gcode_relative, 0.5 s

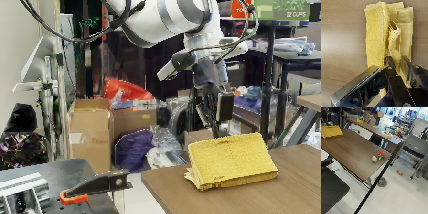R 605 304 75, -1 -45 -89, 2 89 -45, 18. Camera 212 -397 376, 33 90 -28, 94 -34 0

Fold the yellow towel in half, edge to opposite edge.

G91 G1 X-4.6 Y9.9 Z35.2 A5.2 B0.2 C0.1 S30.0
